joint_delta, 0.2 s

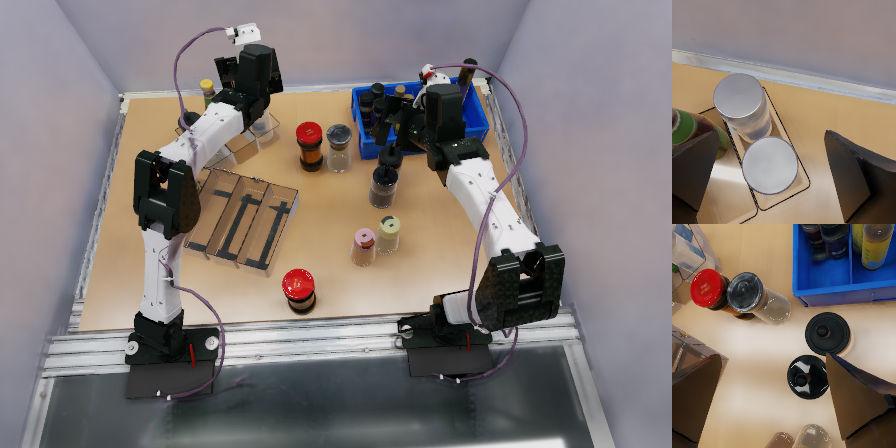R joints 8 75 65 -21 -9 19, 383 -207 242, 81 29 -51, 11 -93 -35, 86. L joints -26 129 115 -10 -36 -15, 602 119 204, 92 20 -35, 21 -98 0, 86. Camera -200 -49 955, 46 -2 -89, -6 -100 0

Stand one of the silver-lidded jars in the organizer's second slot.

L503505411593499497501
